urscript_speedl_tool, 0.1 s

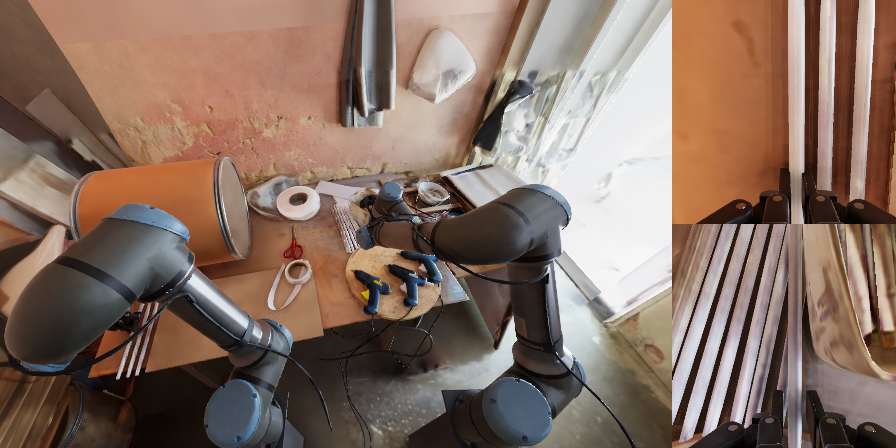R 141 881 780, -13 96 24, 88 0 48, 20. L -702 891 366, 0 100 1, 98 0 20, 10. Camera 911, -1 72 69, 100 1 0

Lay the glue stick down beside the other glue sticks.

speedl(in_tool([0.000, 0.000, 0.000, 0.01, 0.00, -0.08]), a=5) # right
rq_move(255) # right
speedl(in_tool([-0.005, -0.027, -0.002, 0.00, 0.00, 0.00]), a=5) # left
rq_move(181) # left
